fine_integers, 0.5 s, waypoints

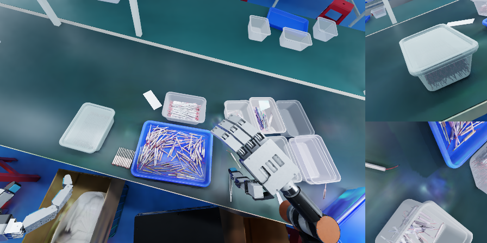R 434 -173 126, 33 -4 -94, -94 -7 -33, 124, tips -102 -40 148, -153 -186 136, -124 -205 133, -94 -220 132. L 391 472 107, 94 -1 -35, -1 -100 1, 107, tips -104 45 145, -136 173 142, -106 187 141, -75 199 139. Camera 348 62 631, 41 -12 -90, -9 -99 10
43374,-17276,12592,-21184,19929,-4042,12379,-10216,-4024,14788,-15264,-18583,13609,-12445,-20460,13325,-9446,-22050,13195,39113,47246,10652,25715,-77,17789,10694,-10379,4541,14469,-13614,17312,14152,-10592,18740,14084,-7470,19914,13886

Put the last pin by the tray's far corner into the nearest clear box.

36022,-20082,7186,-16766,25207,1577,12455,-10155,-4055,14780,-15275,-18597,13602,-12431,-20440,13334,-9440,-22041,13198,39106,47231,10630,25712,-76,17786,10881,-10345,4597,14451,-13592,17278,14161,-10560,18687,14095,-7452,19882,13890
